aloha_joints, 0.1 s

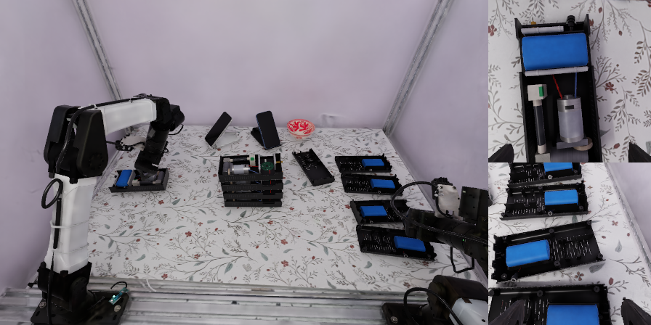R joints -8 22 20 -40 0 0, 201 -426 109, 74 -10 -67, -13 -99 0, 81. L joints -16 127 107 -75 -26 -108, 414 356 82, 5 44 -89, 100 0 6, 93. Camera -186 2 643, 74 4 -67, 4 -100 -1
[-0.277, 2.225, 1.875, -1.316, -0.452, -1.885, 0.99, -0.139, 0.392, 0.351, -0.696, -0.009, -0.009, 0.85]

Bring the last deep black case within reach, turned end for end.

[-0.269, 2.252, 1.904, -1.357, -0.446, -1.966, 1.00, -0.139, 0.392, 0.351, -0.696, -0.009, -0.009, 0.85]
